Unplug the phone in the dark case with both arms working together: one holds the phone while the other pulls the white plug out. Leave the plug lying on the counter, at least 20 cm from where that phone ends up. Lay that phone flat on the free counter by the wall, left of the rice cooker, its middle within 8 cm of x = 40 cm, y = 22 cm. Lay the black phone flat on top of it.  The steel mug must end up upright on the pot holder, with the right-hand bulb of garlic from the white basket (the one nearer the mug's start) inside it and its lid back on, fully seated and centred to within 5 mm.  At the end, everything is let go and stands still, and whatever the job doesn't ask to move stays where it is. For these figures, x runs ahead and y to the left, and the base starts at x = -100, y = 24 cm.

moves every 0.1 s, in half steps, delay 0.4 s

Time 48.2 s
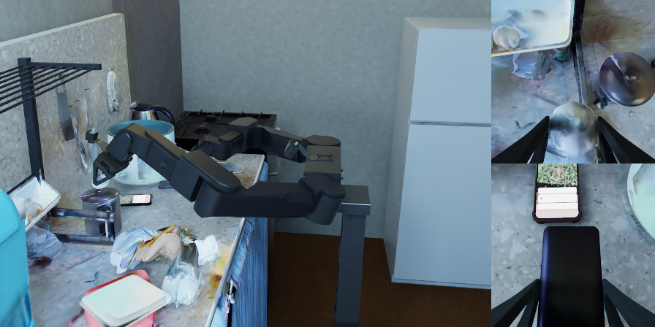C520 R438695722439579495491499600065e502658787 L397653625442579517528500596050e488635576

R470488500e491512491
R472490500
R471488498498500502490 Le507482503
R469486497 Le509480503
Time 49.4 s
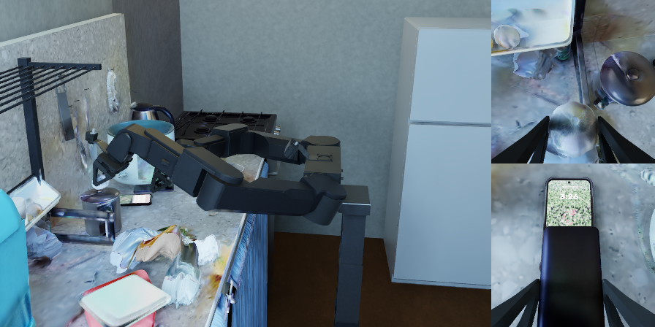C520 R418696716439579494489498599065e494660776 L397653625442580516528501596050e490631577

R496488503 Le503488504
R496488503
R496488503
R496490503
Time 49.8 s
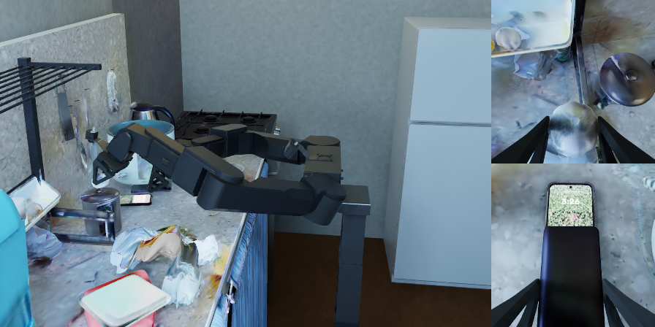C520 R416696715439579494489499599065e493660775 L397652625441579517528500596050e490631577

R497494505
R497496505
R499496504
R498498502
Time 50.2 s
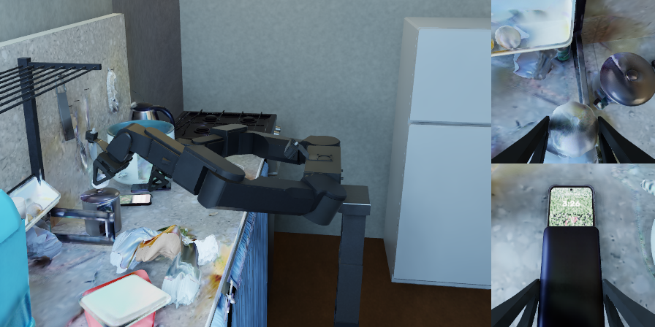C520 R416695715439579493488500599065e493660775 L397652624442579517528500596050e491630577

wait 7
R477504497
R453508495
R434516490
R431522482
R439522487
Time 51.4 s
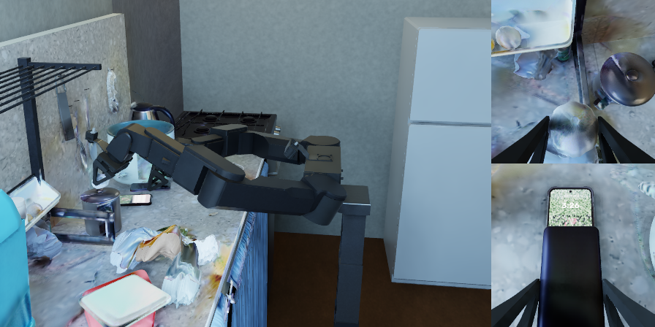C520 R415695715438578493488500599065e493660774 L397652624441579516528501596050e491630577

R450520493
R455518495
R471522492
R484524490
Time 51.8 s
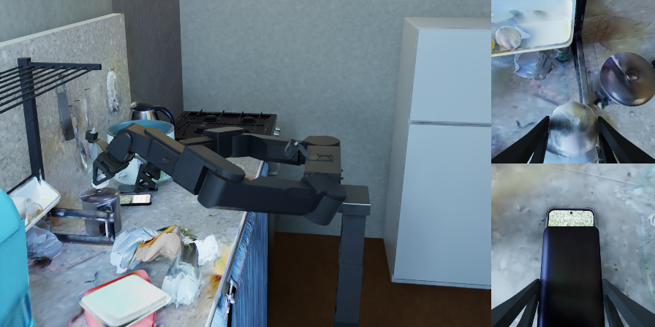C520 R403697714438578493488499599065e489661768 L397652624441579516528501596050e491630577

R497526490
R501526492
R502516490
R502508490
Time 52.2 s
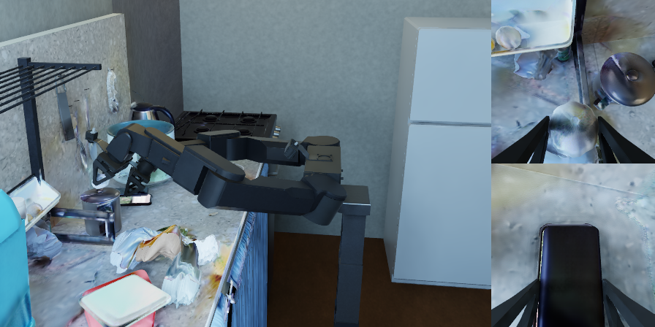C520 R395700714438578494489499599065e486663762 L397652624441579516528501596050e491630577

R502502490502498500522
R502500490502498500522
R502502488502498500520e497508494
R501502490e497508496
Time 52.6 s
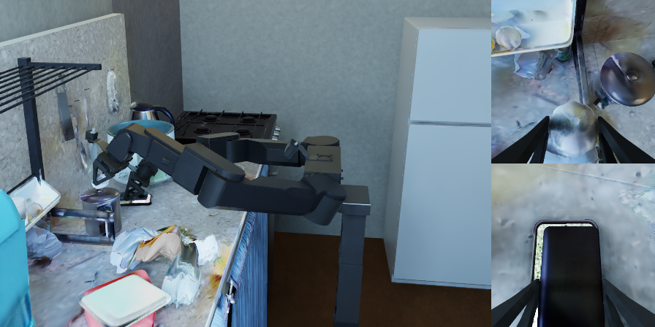C520 R394704714438578494490500599065e486665762 L397652624441579516528501596050e491630577

R502502490
R502508500
R502508502
R509478503
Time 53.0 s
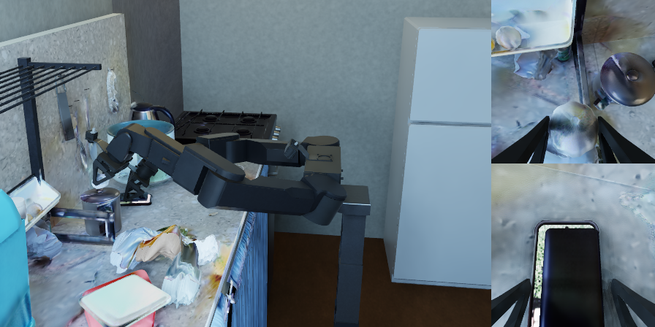C520 R394703713438578494489499599085e486665761 L397652624441579516528501596050e491630577

R514450502
R518404485499492508495
R520370471498484516494
R520364459497480521486
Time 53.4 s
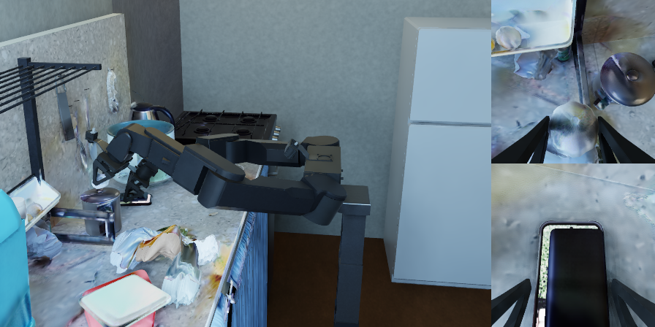C520 R395703712439579494489499599085e485665761 L397652624441579516528501596050e491630577

R521380448495478521490
R514400429493474521486e499484492
R507408414493472521491e493492477
R499434409494476517488
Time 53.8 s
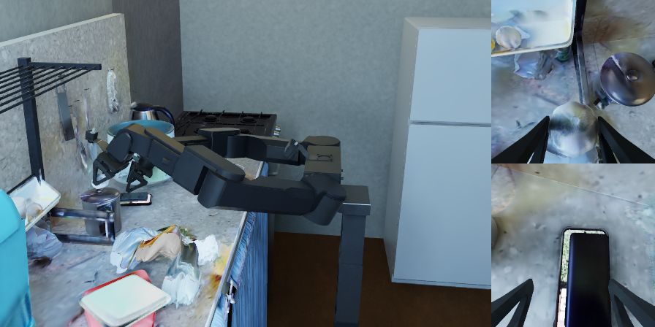C520 R398689707436576489482499598077e486659762 L397652624441579516528501596050e491630577

R491460412496480515493
R482466432496486513500
R485472466495494509500
R480478462495494509494
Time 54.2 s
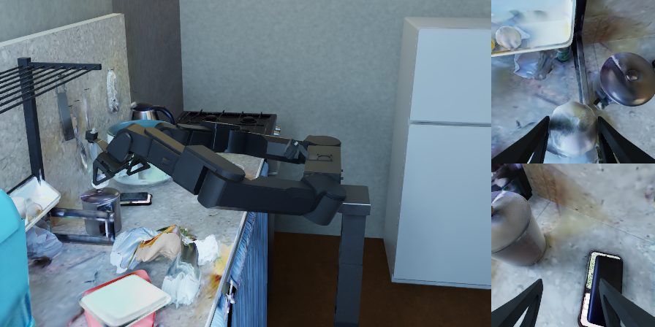C520 R401672693431567474465500594058e486655760 L397652624441579516528501596050e491630577

R479480451496490511493
R479486442497492509500
R485488452497492507500
R487488480e495506479
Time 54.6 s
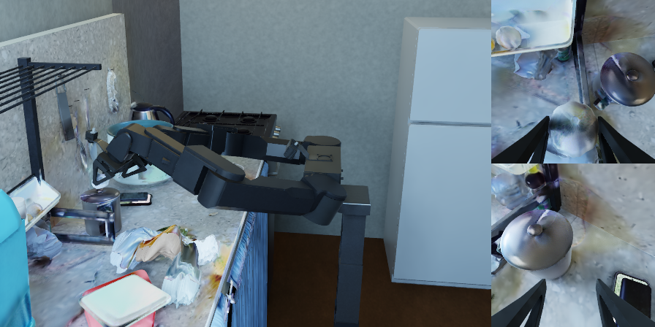C520 R399669679429561465455500589051e483655752 L397652624441579516528501596050e491630577

R485488492499500504500e496506484
R487494484
R491502477498498502500
R493498477
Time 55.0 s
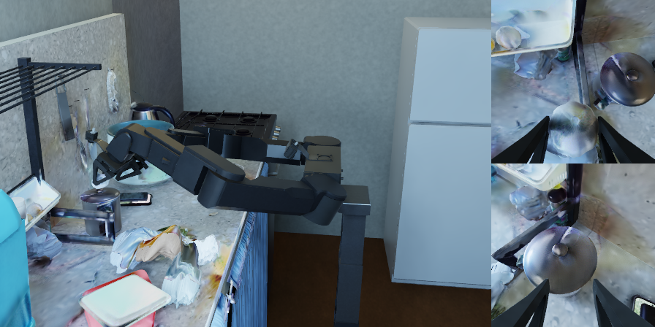C520 R396666668429556458448499586046e481655744 L397652624441579516528501596050e491630577

R492498487498498502500
R491496491
R493496491498498502500
R492496487
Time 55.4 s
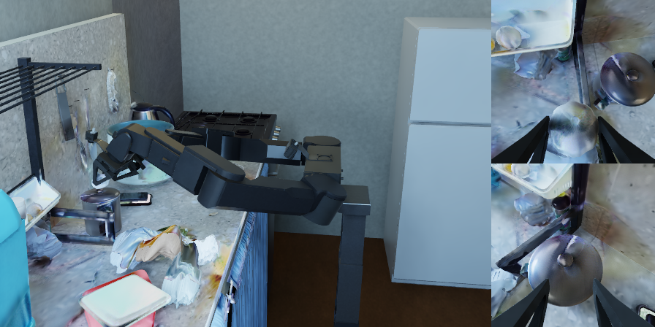C520 R395666665429555456447500585046e481656741 L397652624441579516528501596050e491630577

R494496489
R495496495
R498494498
R496494503
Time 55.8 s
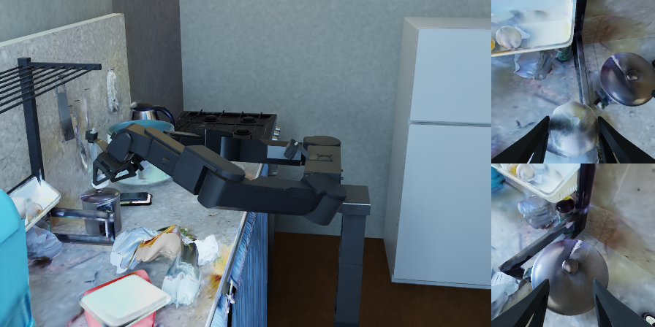C520 R393666662429554454445500584046e480656739 L397652624441579516528501596050e491630577

R496494503
R498494502
R498494502
R498494500
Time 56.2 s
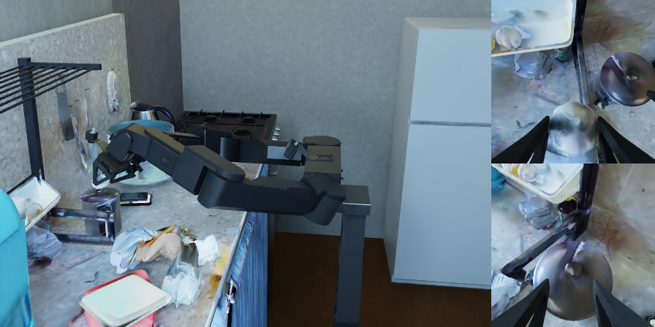C520 R393666661430554454445500584046e480656738 L397652624441579516528501596050e491630577

R500496500
hold
R500496498
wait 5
R491510495
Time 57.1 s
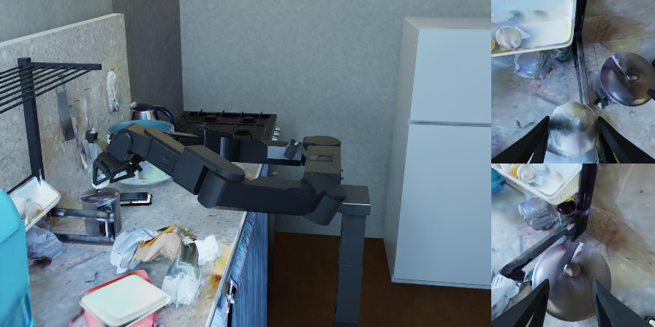C520 R393666661429553454445500584046e480656737 L397652624441579516528501596050e491630577

R482520490500498502500
R480528487
R480534491
R481534495
R488526500
R490522501
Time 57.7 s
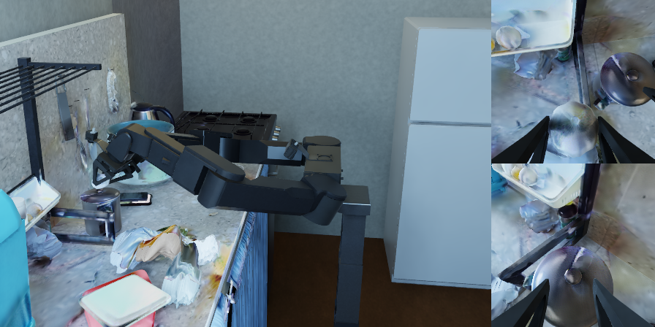C520 R391666659429552452444499583046e480656736 L397652624441579516528501596050e491630577

R492522499
R490526498
R491528495
R489528496
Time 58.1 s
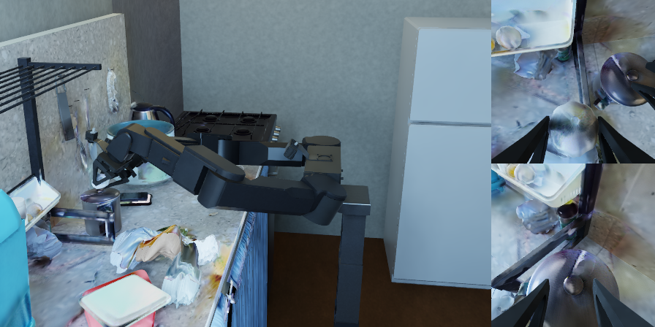C520 R388669658429552452444500583046e480657732 L397652624441579516528501596050e491630577

R491524497
R496520501
R498516502
R500514502
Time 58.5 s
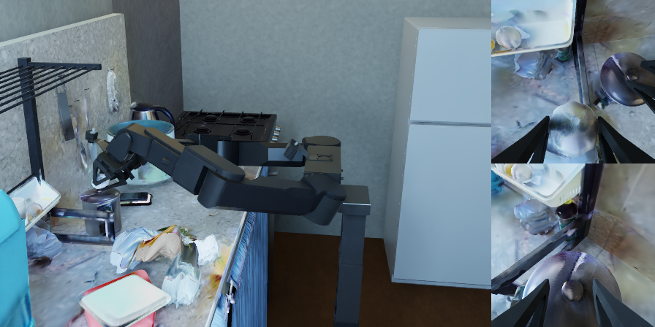C520 R386671657429552452444500583046e479657730 L397652624441579516528501596050e491630577

R499514504
R500514502
R498510502
R500504502
hold
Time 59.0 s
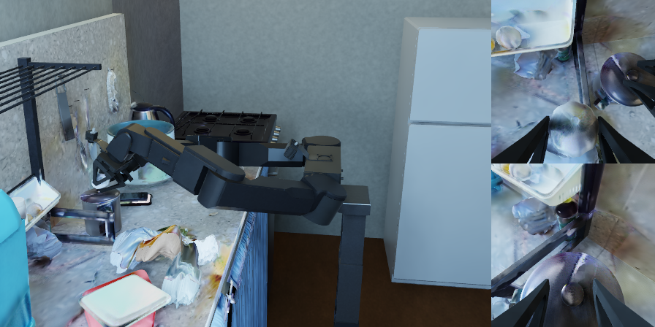C520 R386672656429552452444500583046e479657728 L397652624441579516528501596050e491630577

hold
R500502502
R500504502
R500504502500500500460
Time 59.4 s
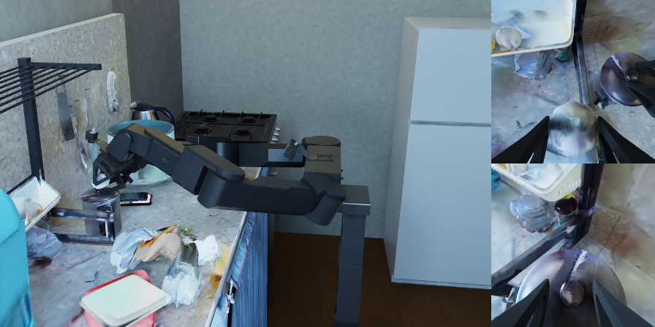C520 R386674656429553453444499583046e479658728 L397652624441579516528501596050e491630577

R500502502500500500460
R500498502500500500469
R500498502500500500478
R500498500500500500478
R502498498500500500478
R500490500
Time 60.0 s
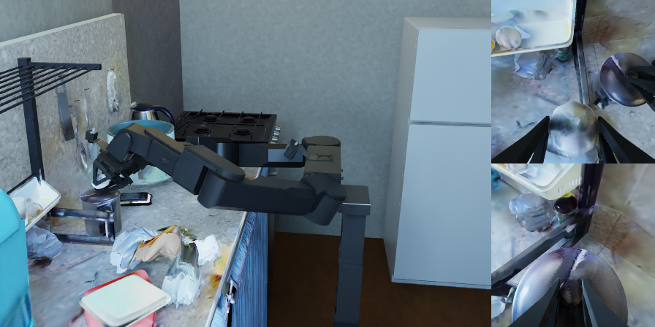C520 R386675656429553453444499583023e479658728 L397652624441579516528501596050e491630577

R500480498
R500470500
R498462502
R513446516
R529436530
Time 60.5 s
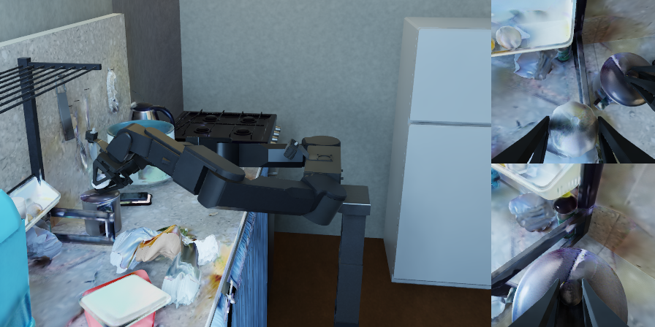C520 R386675656429553453444499583023e479658728 L397652624441579516528501596050e491630577

R547444544495498505490 Le505488503
R548456562495498505490 Le505486503
R555472559496496503490 L499496496
R539488531
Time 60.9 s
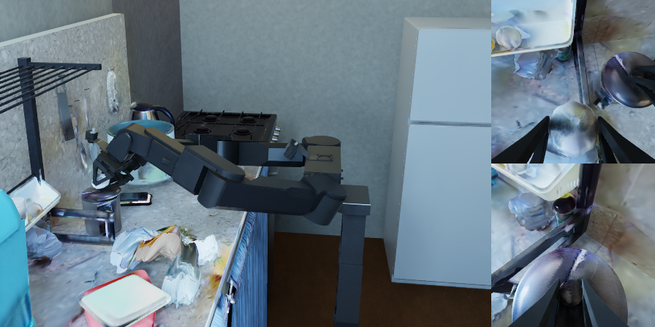C520 R388672658430555455445498584023e480656731 L397652624441579516528501596050e491629577

R542488524496494501490 L496504517499500496490
R548484537 L495512533499500492490
R555480559 L493516546497500490490
R533484548 L495518533499500492490
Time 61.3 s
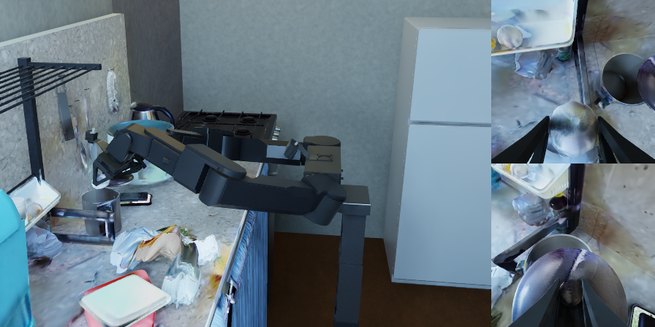C520 R395666669428553455446498584023e482657746 L397652624441579517527500596050e491628577

R536486539 L492526542498500488490
R549486541 L489536552497500482490
R559484554 L484544571495500481490
R535484545 L489536550496500484490
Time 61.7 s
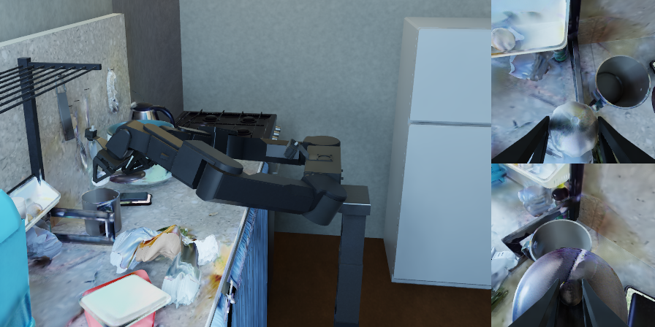C520 R404665677429553454445498583023e484660757 L396652629443581515527501596050e489627582

R534484541 L489536546498500484490
R542486540 L487538546498498484490
R546484548 L485542549496498484490e476496568
R535486547e527518545 L491540548498500484490e479494566
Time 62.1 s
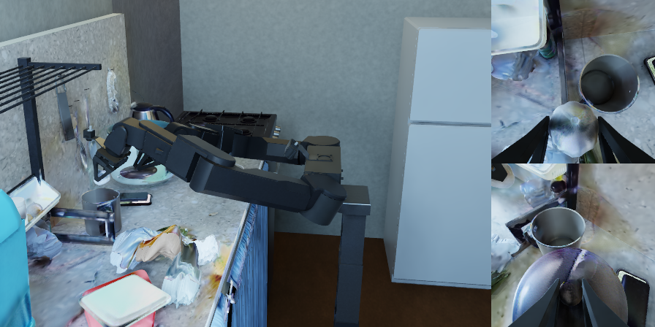C520 R412665685429553454444498583023e489661767 L394655639450586513527501596050e484625591

R522486525e514516524 L491522522495498493490
R517488518 L492518513499498494490
R517486522 L494522513499498492490
R519484530 L493528521499500492490
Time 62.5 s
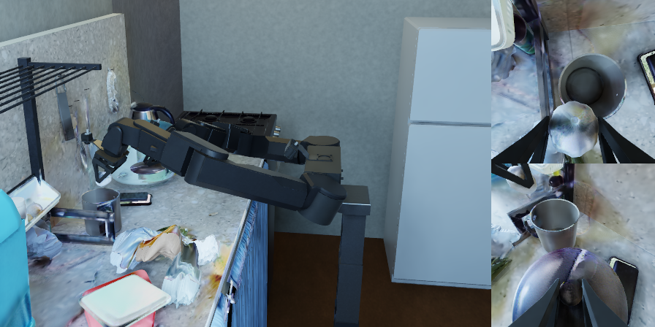C520 R419664692430554453444499583023e493663776 L393661649459590512527500596050e480625602

R514486526 L495528523499500492490
R511490521 L499526518499500492490e495494533
R513488516 L496522515499500494490e498492531
R513490518 L495514507493498497490
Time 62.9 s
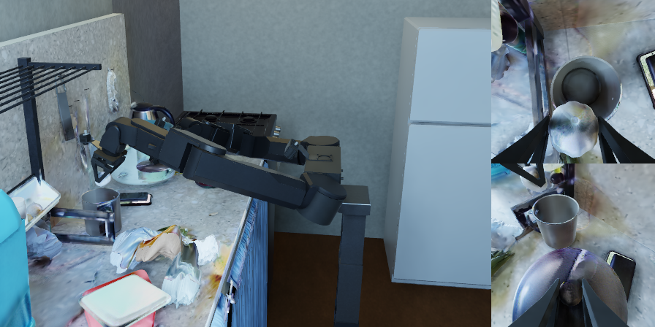C520 R423664696430553453444499583023e496665779 L391662652462592510526500596050e478625608

R511488521 L496500513
R509490517 L496502511
R504490514 L499504506
R503490508 L499506504
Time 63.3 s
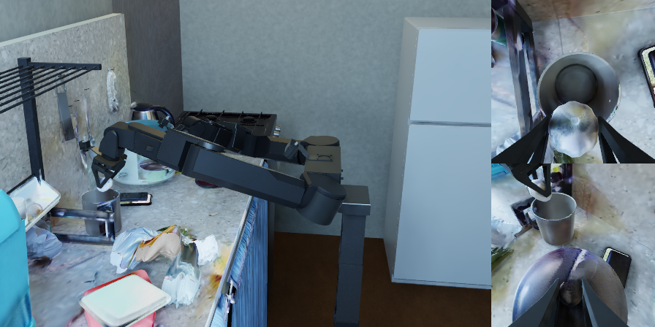C520 R425664698429553453444498583023e498665782 L391667655467594509527500596050e477625614

R503490508 L501506504
R503490508 L501506504
R501490508 L501506504
R499492508 L501508504
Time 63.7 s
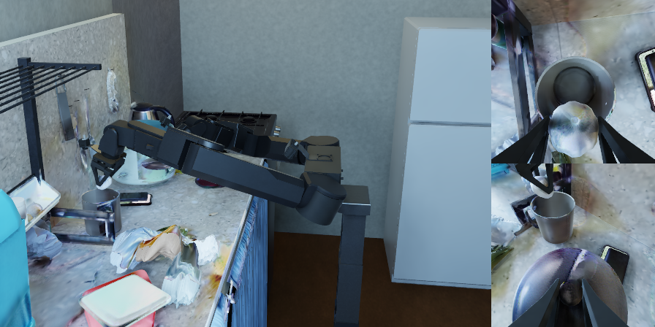C520 R426663700429553453444498583023e499666784 L390667656466594509526500596049e476625616

R499494504 L501506504
R498496502 L501504504
L500502500
hold
hold
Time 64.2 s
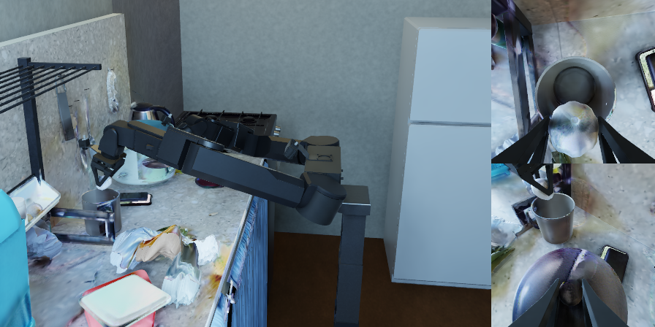C520 R427663701429552453444499583023e499666784 L390667656466594509526500596049e476625616

L490520503499500490490
L481538507495500482490
L471556508496498486490
L472562504497496490490
L477556493499496494490
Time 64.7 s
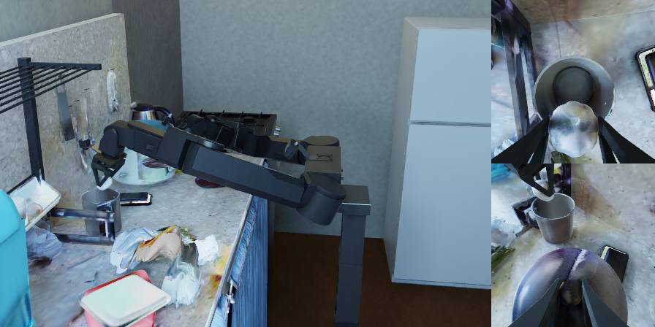C520 R427662701429552453444499583023e499666784 L391667657468594509527500596049e476626617

L481552493
L491534495
L494530499
L492528499
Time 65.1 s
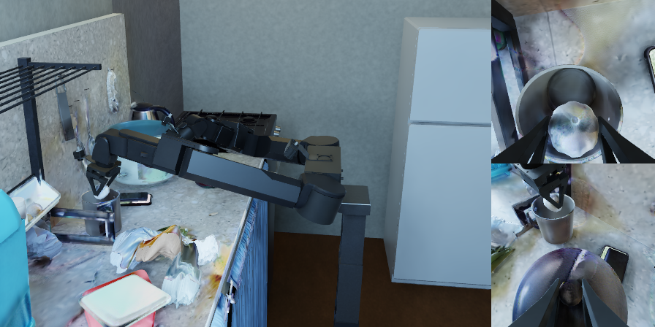C520 R427662700429552453444499583023e499666784 L387677659476597507528500596049e472632627

L492534499
L494530501
L496516501
L496512499
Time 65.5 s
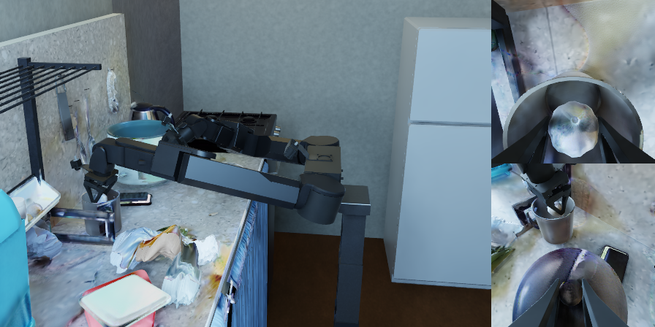C520 R427662701429552453444499583023e499666784 L384684659477597507527500596049e470636628

L496514499
L496520499
L498522500
L496520501
